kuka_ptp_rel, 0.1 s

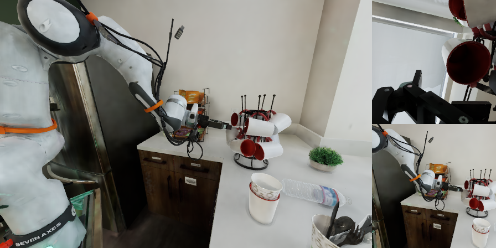R joints -15 14 17 -121 -115 121 127, 695 -148 268, 64 -75 -19, 73 66 -16, 88. Camera 194 -479 446, 56 79 -26, 81 -59 -5

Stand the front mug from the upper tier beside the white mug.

PTP_REL {A1 0.02, A2 0.04, A3 0.01, A4 0.01, A5 -0.05, A6 -0.07, A7 0.08}
